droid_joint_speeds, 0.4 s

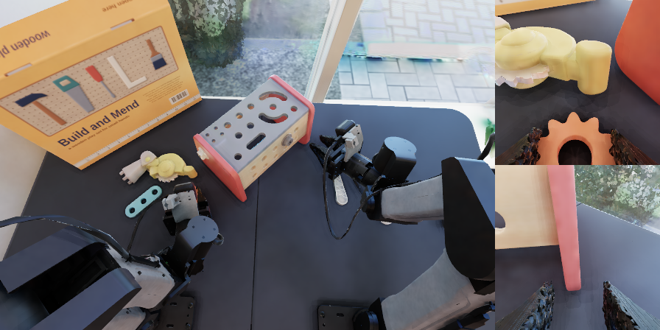R joints -6 114 33 56 -48 -15, 405 -147 47, 68 67 -30, 69 -73 -6, 35. L joints -39 95 2 55 -48 -29, 261 175 18, 87 23 -43, 25 -97 -1, 47. Camera 97 5 614, 39 5 -92, 5 -100 -3

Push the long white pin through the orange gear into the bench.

[-0.01, -0.23, -0.20, 0.01, 0.39, 0.55, 0.61, -0.08, -0.10, -0.01, -0.04, -0.14, 0.01, 0.97]
